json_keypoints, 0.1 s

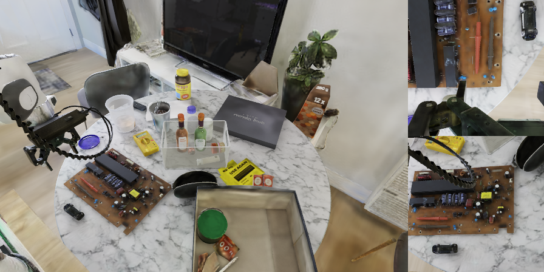R 290 192 141, 0 -12 -99, -100 -1 0, 85. Camera 133 -471 745, 60 42 -68, 59 -80 3
{"arm": {"points": [289.8, 205.9, 260.5, 342.7, 192.7, 141.5, 238.0, 191.2, 141.1]}}

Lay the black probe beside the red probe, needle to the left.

{"done": true}
